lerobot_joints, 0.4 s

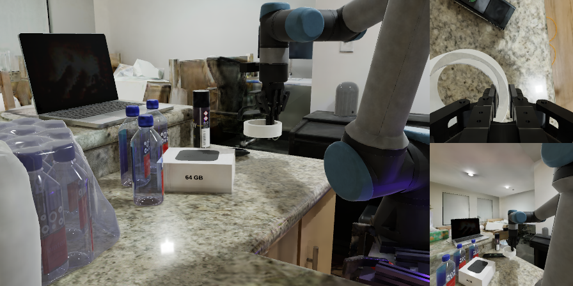R joints -235 -105 125 -110 -90 -24, 315 -216 108, 0 0 -100, -52 -85 0, 13. Camera 246 921 325, 19 -95 -24, -98 -19 0
{"j1.pos": -235.0, "j2.pos": -104.9, "j3.pos": 124.8, "j4.pos": -109.7, "j5.pos": -90.0, "j6.pos": -23.7, "grip.pos": 15}

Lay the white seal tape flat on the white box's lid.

{"j1.pos": -226.6, "j2.pos": -102.0, "j3.pos": 122.2, "j4.pos": -110.0, "j5.pos": -90.0, "j6.pos": -20.3, "grip.pos": 0}
